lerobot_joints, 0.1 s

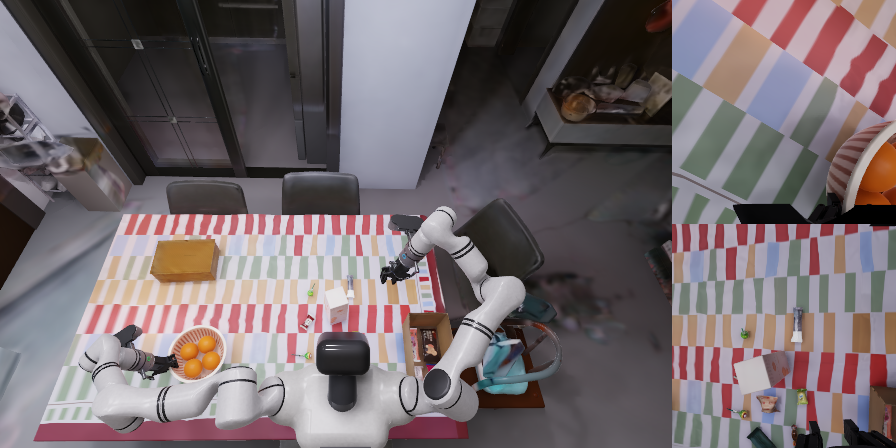R joints 73 59 -110 -73 -74 -106 222, 342 -155 365, -2 25 -97, 7 -97 -25, 28. L joints 9 -54 102 50 72 75 -160, 136 555 118, 11 -21 -97, 51 -83 24, 6. Camera -111 26 1373, 55 -1 -84, 0 -100 1
{"right_j1.pos": 72.8, "right_j2.pos": 59.3, "right_j3.pos": -110.3, "right_j4.pos": -72.9, "right_j5.pos": -73.6, "right_j6.pos": -105.6, "right_j7.pos": 222.4, "right_grip.pos": 46, "left_j1.pos": 9.0, "left_j2.pos": -53.9, "left_j3.pos": 102.3, "left_j4.pos": 50.3, "left_j5.pos": 71.7, "left_j6.pos": 75.4, "left_j7.pos": -160.5, "left_grip.pos": 9}

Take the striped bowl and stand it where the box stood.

{"right_j1.pos": 72.8, "right_j2.pos": 59.3, "right_j3.pos": -110.3, "right_j4.pos": -72.9, "right_j5.pos": -73.6, "right_j6.pos": -105.6, "right_j7.pos": 222.4, "right_grip.pos": 47, "left_j1.pos": 7.4, "left_j2.pos": -57.0, "left_j3.pos": 103.6, "left_j4.pos": 46.7, "left_j5.pos": 72.8, "left_j6.pos": 74.7, "left_j7.pos": -158.3, "left_grip.pos": 0}
